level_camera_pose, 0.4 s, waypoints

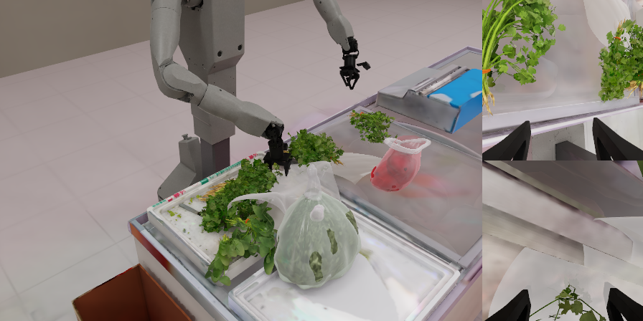R 159 1060 1444, 13 99 -11, 93 -15 -32, 64. L 549 901 1987, -6 71 -71, -64 -57 -52, 53. Base. Camera 1082, 0 56 83, 100 0 0
R540765611513599489593485468064 L637725747494571429436443448053 B500500500

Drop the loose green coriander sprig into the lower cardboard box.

R540766611512599489593485468065 L637725747494571429436443448052
